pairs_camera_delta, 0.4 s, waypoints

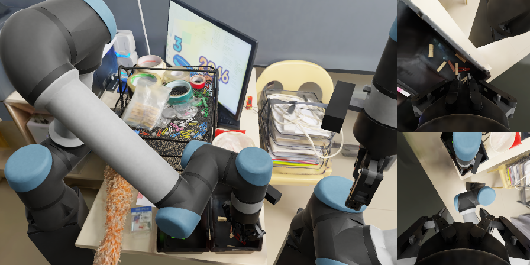R 265 86 479, 6 74 67, 50 -61 62, 85. L 112 274 785, -1 74 68, 67 51 -54, 18. Camera 794, 2 -73 -68

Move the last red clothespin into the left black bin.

R: position x=+0 y=+0 z=+0 | L: position x=+2 y=+1 z=+7 rotation rx=-2.9 ry=+24.6 rz=+15.1 grip=+1
